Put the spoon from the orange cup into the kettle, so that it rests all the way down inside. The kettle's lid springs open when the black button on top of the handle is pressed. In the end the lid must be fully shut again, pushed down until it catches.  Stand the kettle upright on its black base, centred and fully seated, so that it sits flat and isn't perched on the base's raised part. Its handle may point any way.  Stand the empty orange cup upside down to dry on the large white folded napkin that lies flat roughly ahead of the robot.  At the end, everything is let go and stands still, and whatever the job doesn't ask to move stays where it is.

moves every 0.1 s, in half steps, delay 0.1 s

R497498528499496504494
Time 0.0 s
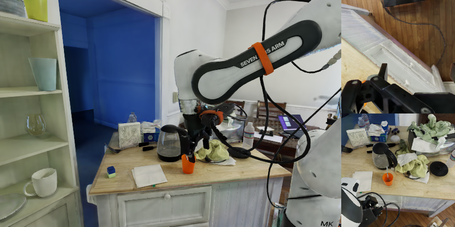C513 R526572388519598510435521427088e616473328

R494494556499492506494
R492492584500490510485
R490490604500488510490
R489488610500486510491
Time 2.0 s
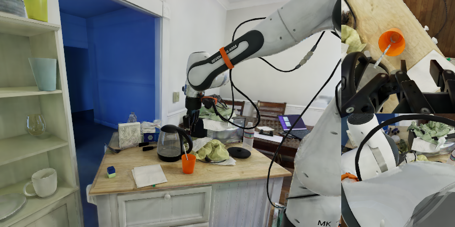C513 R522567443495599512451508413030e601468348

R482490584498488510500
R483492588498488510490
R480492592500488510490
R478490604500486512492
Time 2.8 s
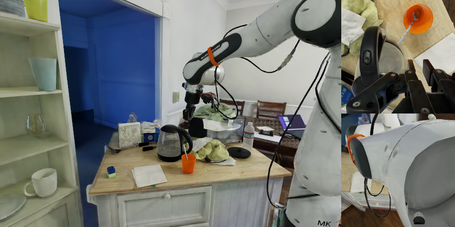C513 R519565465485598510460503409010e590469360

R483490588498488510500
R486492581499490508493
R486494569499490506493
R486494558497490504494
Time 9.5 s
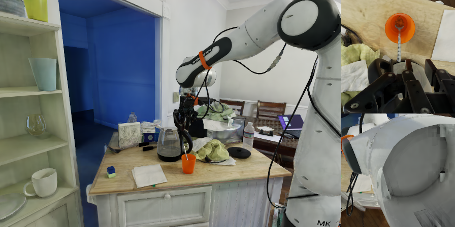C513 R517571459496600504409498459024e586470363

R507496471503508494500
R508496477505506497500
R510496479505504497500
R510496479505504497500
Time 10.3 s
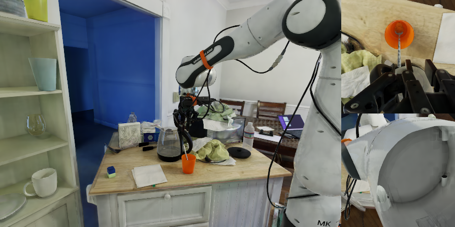C513 R518570456498600504407500464024e588469361

hold
R499502506
R497504508
R497504508
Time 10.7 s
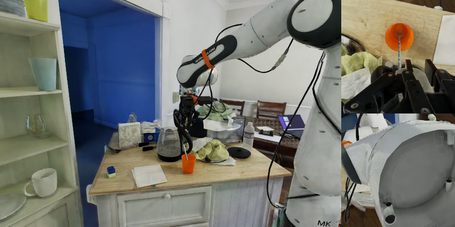C513 R518570455498600504407500464024e589469360

R497504508
R497502508
R497502506
R499504506
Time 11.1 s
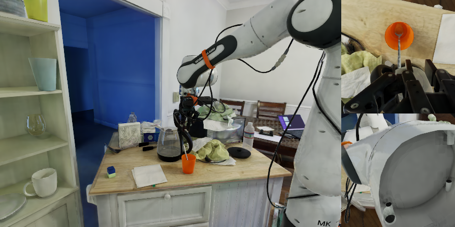C513 R518570455498600505407500464024e589469360

R499504506
R499504504
R499502504
R499500504
R499498504
R499496504
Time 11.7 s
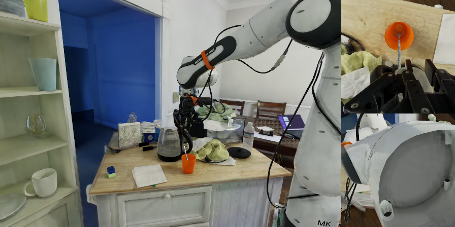C513 R518570455498600505407500464024e588469360

R499496504
R499496504
hold
hold
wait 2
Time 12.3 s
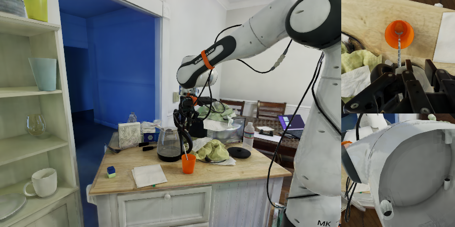C513 R518570456498600505407500464024e588469361

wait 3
R502520513
R503542527502500500500
R503564543
R501580555504500503500
R500582557
R497586554503500505500
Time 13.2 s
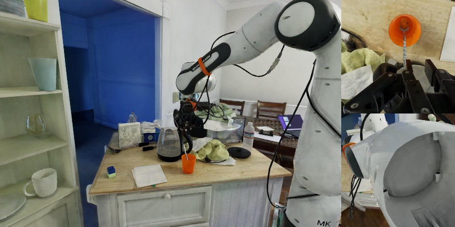C513 R519580462499600507406501465024e583471366

R494586550
R490566537
R490562525
R487560518
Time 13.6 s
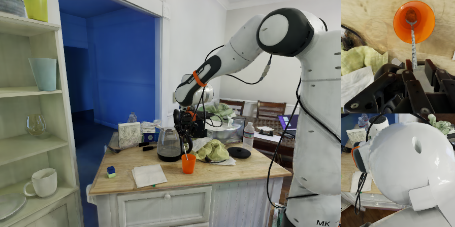C513 R520592468499600507406502466024e578474372

R488552512
R490546509
R491534507
R493526505
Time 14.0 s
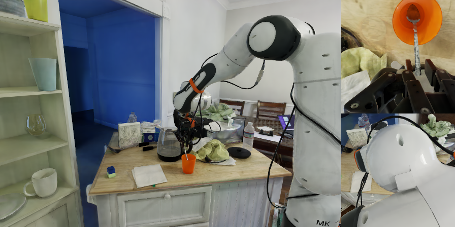C513 R519599469499600507406502466024e574476375

R491514503
R492508501
R492502501
R492500501
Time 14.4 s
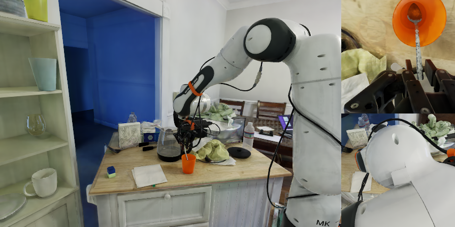C513 R519601470499600507406502466024e573476377

R492500501501498504476
R492500501501498504476
R494502499501500504478
R496502497502500502488
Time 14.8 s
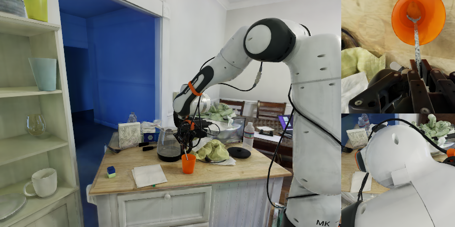C513 R518601470498600508406501465009e573476377

R499502496502500502492
R501504494500500500492
R501504494500500500492
R503504494
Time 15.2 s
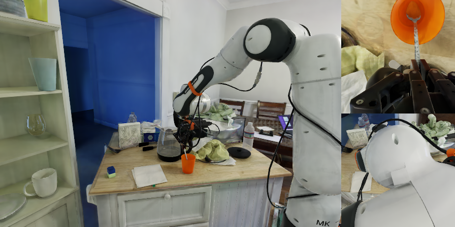C513 R518601471497600508406500465008e573476377

R503504494
R503504494
R503502494
R503478494
R503454496
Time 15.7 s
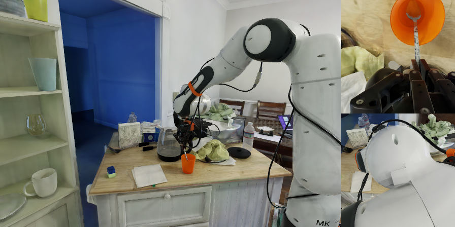C513 R518601470497600508406500465008e573476376

R503412496
R503372494
R503338496
R502320498503502496492
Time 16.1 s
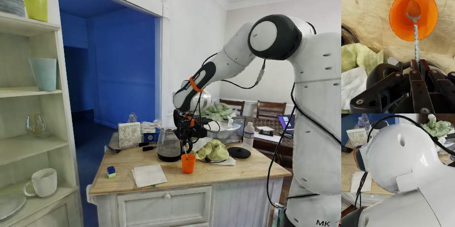C513 R517591470495600508406499465008e577474373

R483326503512512488492
R466342506521520481492
R444372507530528477492
R430396508535532474492
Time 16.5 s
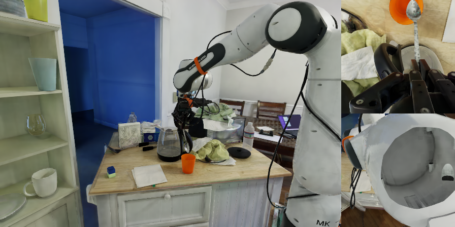C513 R513568470500599517405505469008e581471367

R426412516537534472492
R427418524539536472492
R430422541539538472492
R430424555541540473492
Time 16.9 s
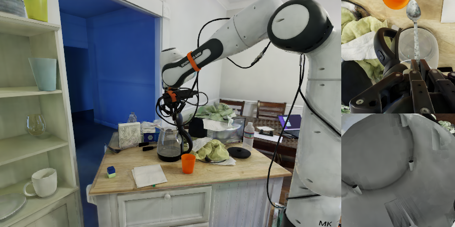C513 R503558469513594531403519482008e578472366

R433432574539538472492
R434438588539536474492
R445450586534532479492
R455460598529528483492
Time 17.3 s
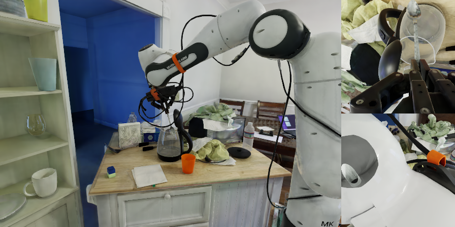C513 R494551475528586543405531500008e567476370

R466466606527526484492
R473468609525524484492
R478468592523520486492
R480470582520518487492
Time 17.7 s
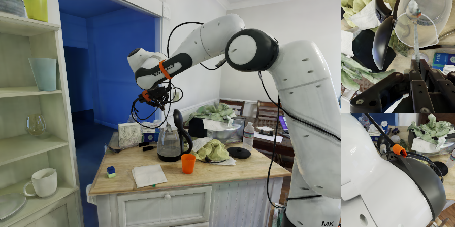C513 R488550489537579548408537512008e555486378

R482470570520516489492
R485468562518514491492
R489468555517512493492
R492468547515512493492
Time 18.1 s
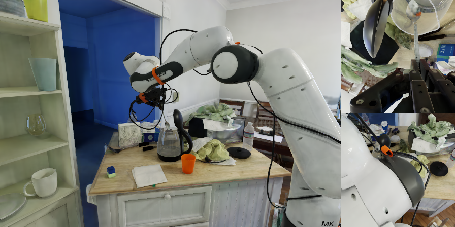C513 R486550497541576550409538517008e549493383

R496468536514510492492
R499468530512510492492
R499468528512508492492
R499468530512508492492
